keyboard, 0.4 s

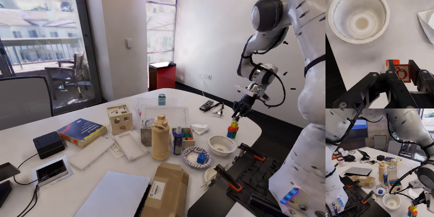R 458 499 828, -47 87 -18, -35 1 94, 26. Camera 655, 1 47 88, 100 -2 0

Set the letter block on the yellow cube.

> f9 q3 l1 x26
